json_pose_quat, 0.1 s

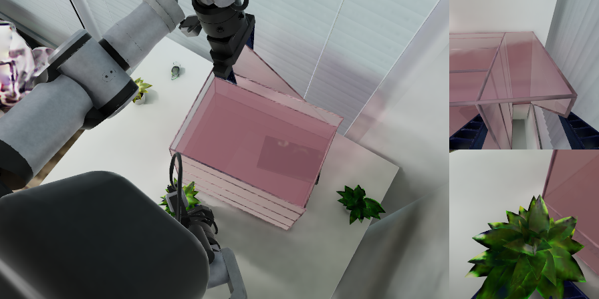R 242 117 23, 33 64 -70, 89 -46 0, 33. L 554 180 231, 12 -19 -98, 97 24 7, 90. Camera 123 -117 1068, 27 22 -94, 63 -78 0
{"right": {"position": [0.242, 0.117, 0.023], "rotation": [0.202, -0.785, -0.480, -0.334], "gripper": 0.033}, "left": {"position": [0.554, 0.180, 0.231], "rotation": [0.103, 0.616, 0.780, -0.038], "gripper": 0.090}}

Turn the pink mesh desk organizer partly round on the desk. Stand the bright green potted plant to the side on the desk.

{"right": {"position": [0.241, 0.099, 0.042], "rotation": [0.199, -0.791, -0.471, -0.337], "gripper": 0.000}, "left": {"position": [0.554, 0.180, 0.232], "gripper": 0.048}}
